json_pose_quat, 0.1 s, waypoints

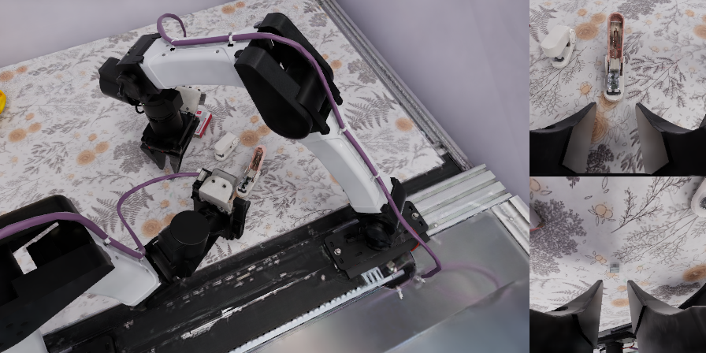R 303 12 43, 1 0 -100, -68 -74 -1, 31. L 179 -82 33, 60 -75 -26, -78 -63 1, 48. Camera -124 -12 690, 43 -19 -88, -41 -91 0
{"right": {"position": [0.303, 0.012, 0.043], "rotation": [0.002, -0.931, 0.364, -0.007], "gripper": 0.031}, "left": {"position": [0.179, -0.082, 0.033], "rotation": [0.265, 0.716, -0.342, 0.547], "gripper": 0.048}}

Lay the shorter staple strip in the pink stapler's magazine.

{"right": {"position": [0.299, 0.016, 0.034], "rotation": [-0.001, -0.930, 0.368, -0.008], "gripper": 0.032}, "left": {"position": [0.179, -0.079, 0.034], "rotation": [0.265, 0.716, -0.337, 0.550], "gripper": 0.049}}
